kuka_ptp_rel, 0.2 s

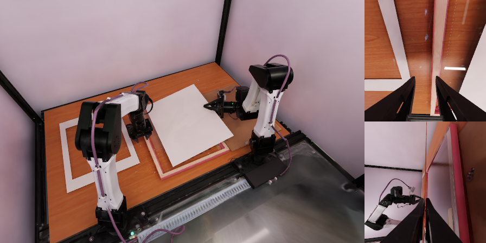R joints -15 108 19 65 -66 62, 325 -234 82, 60 78 -16, -1 -20 -98, 1. L joints -33 112 78 -57 -2 -31, 300 114 51, 2 2 -100, -4 -100 -3, 36. Camera -250 178 782, 59 -29 -76, -44 -90 0

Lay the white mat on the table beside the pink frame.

R: PTP_REL {A1 0.00, A2 -0.20, A3 0.03, A4 -0.64, A5 -0.09, A6 -0.17}
R: GRIP(0.0)
L: PTP_REL {A1 -0.69, A2 0.65, A3 0.29, A4 0.32, A5 -0.13, A6 -0.66}
L: GRIP(35.3)
